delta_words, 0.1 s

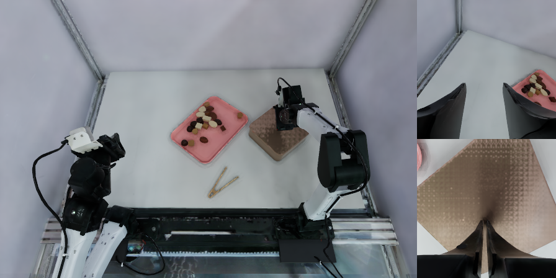R 263 874 558, -5 86 51, 100 0 9, 0. L -330 653 386, -23 5 97, 95 -21 23, 53. Camera 957, -3 87 50, 100 3 0

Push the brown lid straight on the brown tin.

R right 2 down 8 away 2 ccw 1 L right 0 open 1
